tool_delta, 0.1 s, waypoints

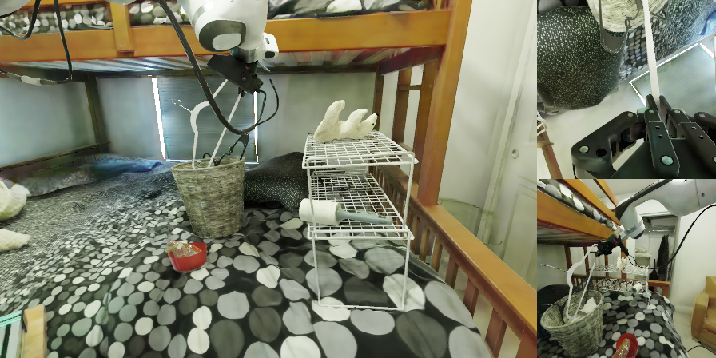R -87 -1 970, -15 63 76, -83 -50 25, 9. Camera 510, 0 30 95, 100 1 0

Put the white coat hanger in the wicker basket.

R518466573517497522491
